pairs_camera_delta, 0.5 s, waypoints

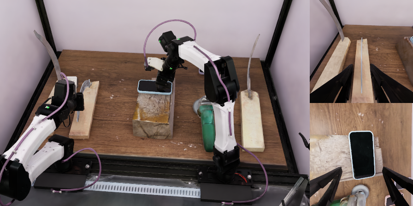R 25 -98 1354, -33 48 82, 18 -82 55, 88. L -321 -23 1276, 1 -25 97, 100 0 -1, 36. Camera 1045, 0 -71 -70

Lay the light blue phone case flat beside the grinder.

R: position x=-26 y=+1 z=+16 rotation rx=+2.7 ry=-7.6 rz=-2.3 grip=+1 | L: position x=-2 y=-2 z=-2 rotation rx=+0.5 ry=-0.4 rz=-0.3 grip=+1
